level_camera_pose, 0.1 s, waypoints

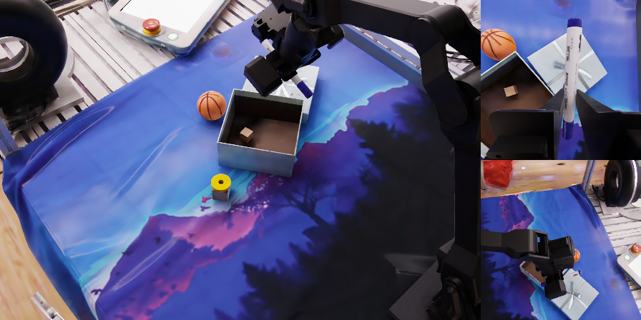R 98 577 651, -6 90 44, 78 -23 58, 11. Camera 711, 1 80 60, 100 -1 0
R524644413494590544578477558011

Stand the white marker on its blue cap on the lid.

R527643416492579561584473547006
